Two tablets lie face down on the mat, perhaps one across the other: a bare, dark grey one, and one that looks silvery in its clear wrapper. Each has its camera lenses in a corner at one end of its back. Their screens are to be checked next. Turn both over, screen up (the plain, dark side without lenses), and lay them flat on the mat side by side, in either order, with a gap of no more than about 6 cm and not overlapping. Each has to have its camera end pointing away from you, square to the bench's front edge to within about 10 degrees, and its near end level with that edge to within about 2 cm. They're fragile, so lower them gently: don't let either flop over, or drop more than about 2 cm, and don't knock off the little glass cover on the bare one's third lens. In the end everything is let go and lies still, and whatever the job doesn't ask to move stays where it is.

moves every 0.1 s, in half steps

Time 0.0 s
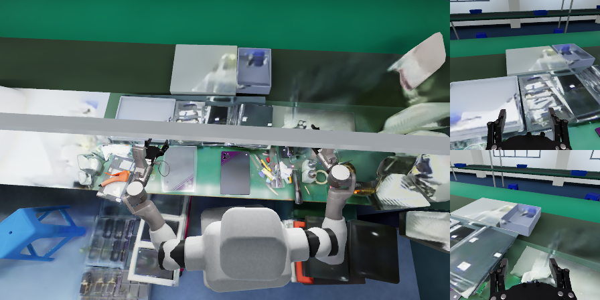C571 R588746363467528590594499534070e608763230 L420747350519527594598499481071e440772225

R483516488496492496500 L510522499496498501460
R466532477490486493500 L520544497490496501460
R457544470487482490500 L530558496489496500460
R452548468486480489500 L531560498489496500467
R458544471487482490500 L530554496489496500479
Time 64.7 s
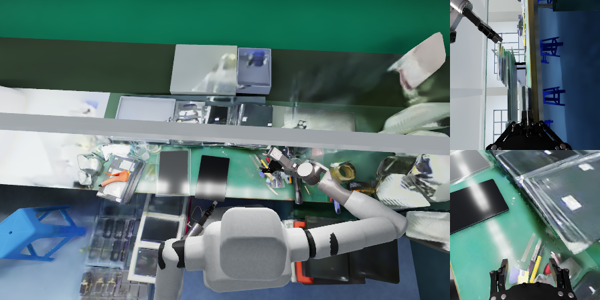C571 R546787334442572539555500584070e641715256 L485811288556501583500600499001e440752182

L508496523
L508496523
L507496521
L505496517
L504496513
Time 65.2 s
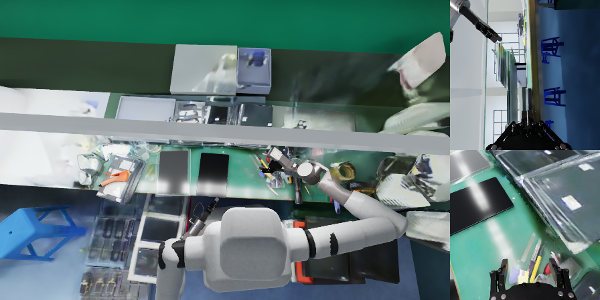C571 R546787334442572539555500584070e641715256 L487811292556501583500600499001e441753183

L497494497
L492494483
L475490471496496501500
L458486466490494504500
L442478478486492505500e465444461
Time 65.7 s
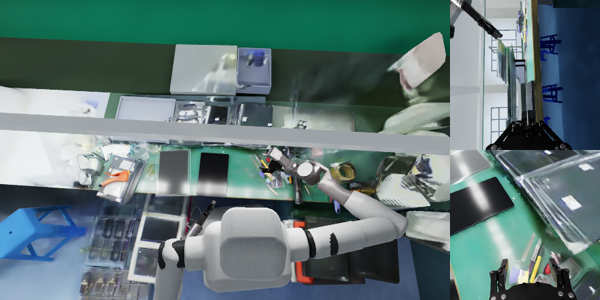C571 R546787334442572539555500584070e641715256 L481809288553505584499600495001e440748179

L432472491482490507500e462440464
L445472495486494508500
L446478508484494507505
L437482522482490507505
L436478526484490507505
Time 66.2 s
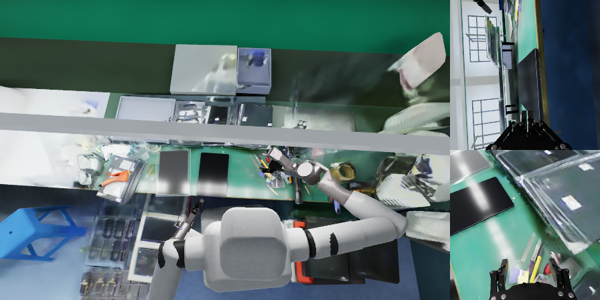C571 R546787334442572539555500584070e641715256 L466804290546522586495597478001e434738173

L439484532484492507505
L439490540483492508505
L440490544484490510505
L463490531491494506505
L461490532493496504500
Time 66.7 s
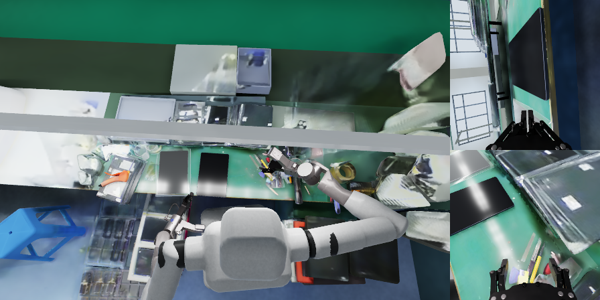C571 R546787334442572539555500584070e641715256 L453804298537537585492593463002e432737173

L449494539486492505500
L439488549486490508500
L461488535491494506500e477508517
L460488536491496506500e473510521
L450494540486494505500
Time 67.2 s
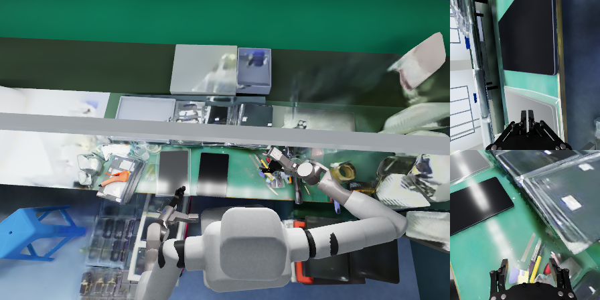C571 R546787334442572539555500584070e641715256 L441804306530550581492586450003e427740177

L439488552486490508500
L460488536493494507500
L460486536491496506500
L447494540486492505500
L436488552486490508500
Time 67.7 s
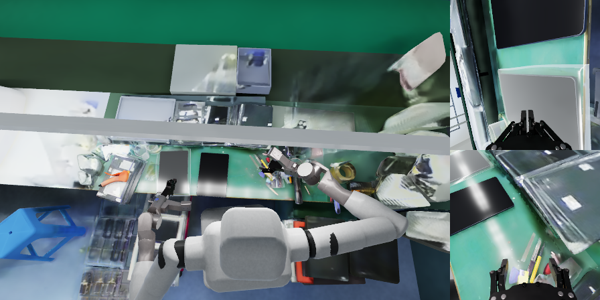C571 R546787334442572539555500584070e641715256 L429803315522562575492578438003e420744185

L459492535491494506500
L458488538491494506500
L447496540484492507500
L439488552486492508500
L460490536491494506500
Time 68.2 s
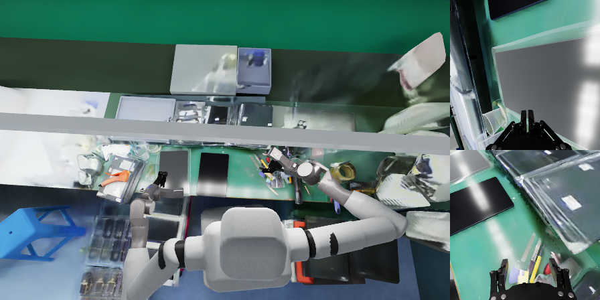C571 R546787334442572539555500584070e641715256 L416802324513572568492570429003e412748197

L461496538491494506500
L454504542487492504500
L447498549489492506500
L456502546490494504500
L464506541491496503500
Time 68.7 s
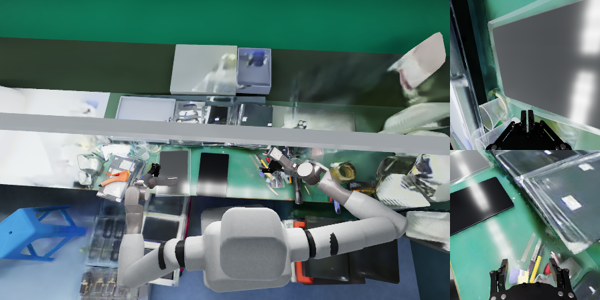C571 R546787334442572539555500584070e641715256 L406804333507579561495561421003e405749210

L470506535494496503500
L476504529494496503500
L484502518
L488500517
L489502514499500501500
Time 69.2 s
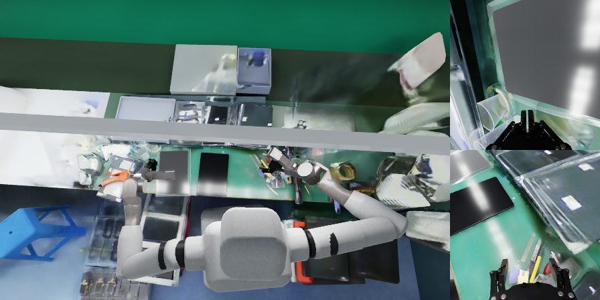C571 R546787334442572539555500584070e641715256 L401806339504582558496558419003e403750218

L490502513
L490502513499498501500
L490502513
L490502513499498501500
L490502510496500501500
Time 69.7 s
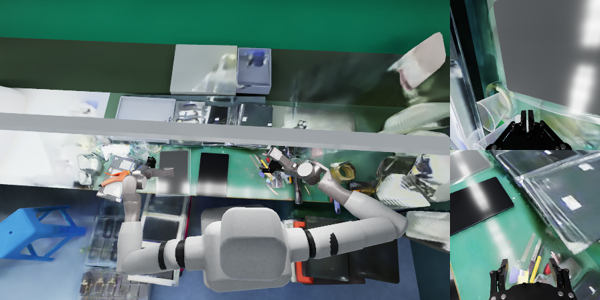C571 R546787334442572539555500584070e641715256 L399807341503583556496556417003e403750221

L494500506
L497496506
hold
hold
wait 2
L500506500
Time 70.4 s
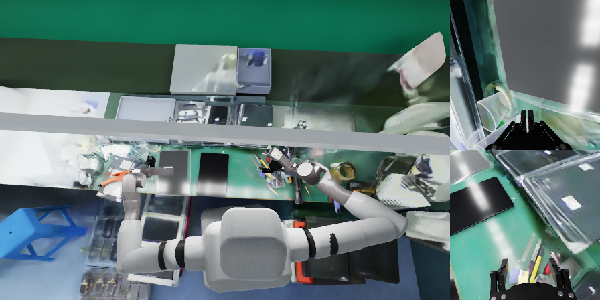C571 R546787334442572539555500584070e641715256 L398807342503583555496555417003e403750223

L501516501
L504522501501498501500
L508526503
L513520502
L514514500
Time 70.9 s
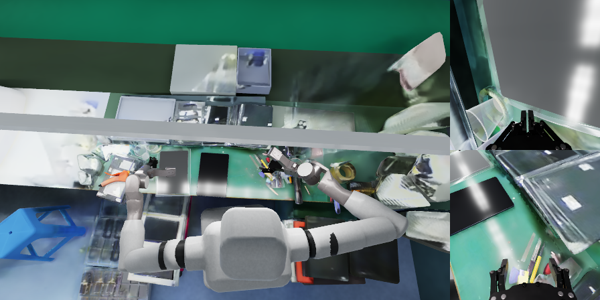C571 R546787334442572539555500584070e641715256 L400812342502583555496555417003e404752223

L517504503
L520500503
L518498502
L521498502
L521500502
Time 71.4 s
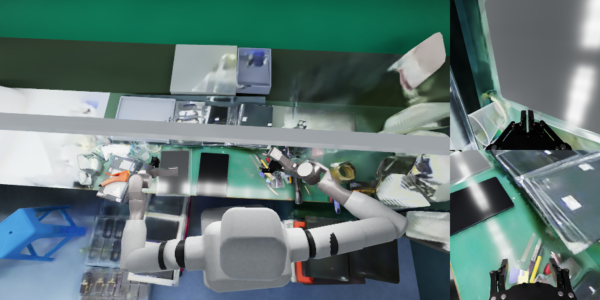C571 R546787334442572539555500584070e641715256 L402812343501583556496556417003e405753223

L523502500
L525502500
L525502500
L524502499
L523502500
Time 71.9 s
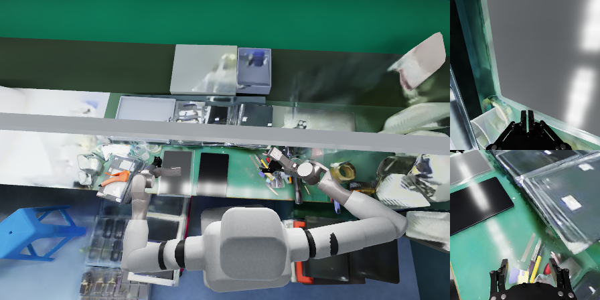C571 R546787334442572539555500584070e641715256 L406812343501583556496556417003e406754223

L516500499
L510500499
L501486496
L496474493
L492450483501502499540
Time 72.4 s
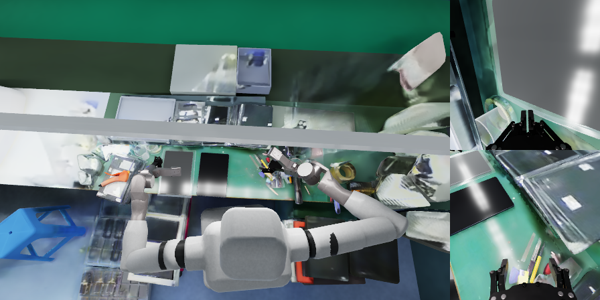C571 R546787334442572539555500584070e641715256 L407809342503583555496556417008e405752221

L492436472503500500540
L494426453501500501540
L498428438500500500536
L497426431500500503524e485452431
L497428425500500503512e491452428
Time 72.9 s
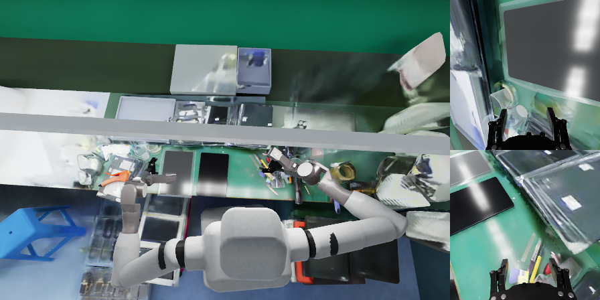C571 R546787334442572539555500584070e641715256 L406791328503583556497556417068e402745209

L497438433
L497448442
L498470469e505480468
L499490490e495482486
hold
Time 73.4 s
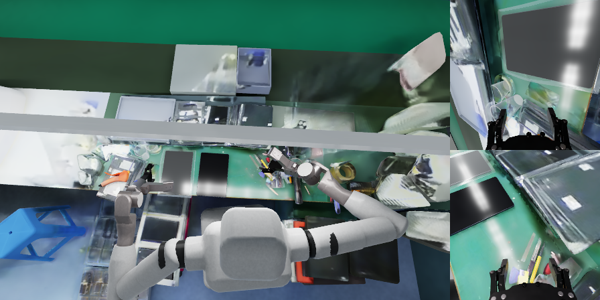C571 R546787334442572539555500584070e641715256 L406783319503583556496556417069e403740200

hold
hold
hold
hold
hold
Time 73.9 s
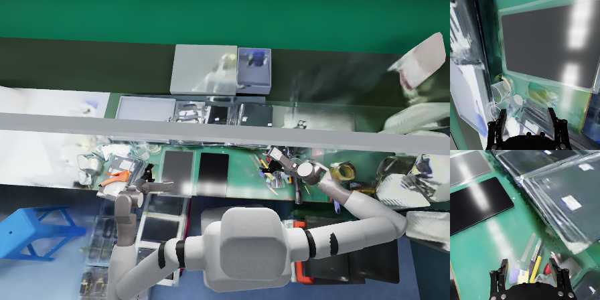C571 R546787334442572539555500584070e641715256 L406782319503583556496556417069e403740200

hold
hold
hold
hold
hold
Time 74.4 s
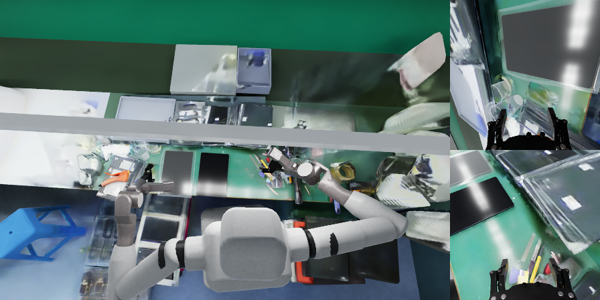C571 R546787334442572539555500584070e641715256 L406782319503583556496556417069e403740200

hold
hold
hold
hold
hold
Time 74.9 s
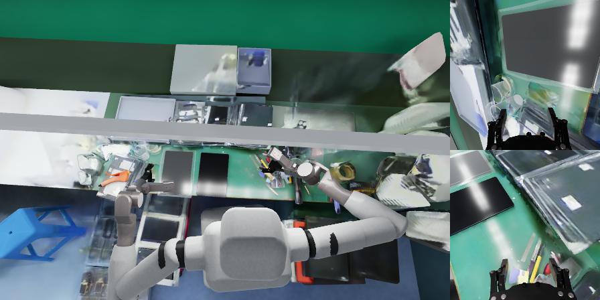C571 R546787334442572539555500584070e641715256 L406782319503583556496556417069e403740200

done
